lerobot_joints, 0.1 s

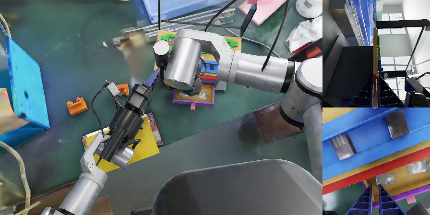R joints -77 -32 72 -79 -68 80 11, 406 -67 75, 12 -8 -99, -58 -82 -1, 11. L joints -16 18 -35 -72 10 -23 -9, 468 -1 106, 82 -57 0, 0 0 100, 8. Camera 152 36 919, 24 -4 -97, -15 -99 0
{"right_j1.pos": -76.5, "right_j2.pos": -31.5, "right_j3.pos": 72.1, "right_j4.pos": -79.3, "right_j5.pos": -68.0, "right_j6.pos": 80.0, "right_j7.pos": 11.4, "right_grip.pos": 11, "left_j1.pos": -16.0, "left_j2.pos": 18.3, "left_j3.pos": -35.3, "left_j4.pos": -71.7, "left_j5.pos": 10.3, "left_j6.pos": -23.2, "left_j7.pos": -8.5, "left_grip.pos": 8}

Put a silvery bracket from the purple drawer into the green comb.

{"right_j1.pos": -76.1, "right_j2.pos": -30.9, "right_j3.pos": 72.5, "right_j4.pos": -78.1, "right_j5.pos": -67.5, "right_j6.pos": 79.4, "right_j7.pos": 10.8, "right_grip.pos": 10, "left_j1.pos": -16.0, "left_j2.pos": 18.3, "left_j3.pos": -35.3, "left_j4.pos": -71.7, "left_j5.pos": 10.3, "left_j6.pos": -23.2, "left_j7.pos": -8.5, "left_grip.pos": 0}
